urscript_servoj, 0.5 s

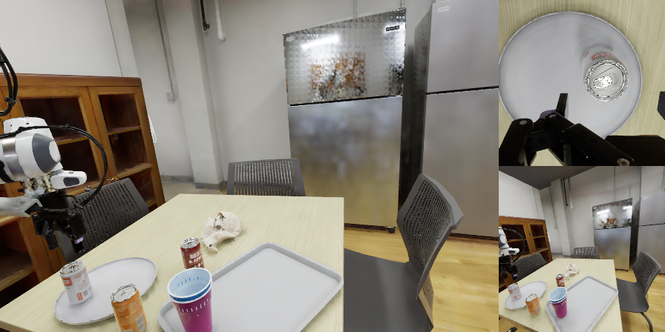R joints 20 12 19 -135 -8 146 43, 391 329 160, 0 0 -100, -2 100 0, 86. Camera -20 -358 490, 91 33 -25, 31 -94 -11
servoj([0.3503, 0.2108, 0.3395, -2.3598, -0.1405, 2.5482, 0.7551])
rq_move(1)

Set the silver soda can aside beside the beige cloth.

servoj([0.3610, 0.2796, 0.3209, -2.3644, -0.1936, 2.6181, 0.7942])
rq_move(0)
